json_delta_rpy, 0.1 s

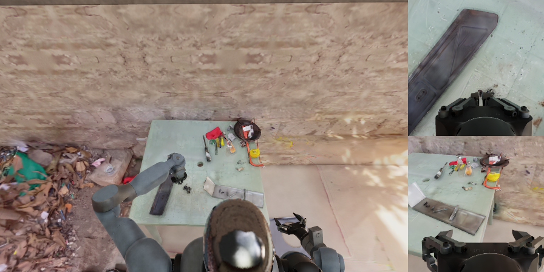R 292 -326 176, 77 23 -59, 25 -97 -4, 103. L 525 220 60, 12 3 -99, 45 -89 3, 7. Camera -84 56 1256, 64 1 -77, 1 -100 -1

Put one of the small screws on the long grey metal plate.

{"left": {"position": {"x": 10.1, "y": 10.0, "z": -2.2}, "rotation": {"roll": -0.1, "pitch": 0.0, "yaw": 2.3}, "grip": 0.00}}
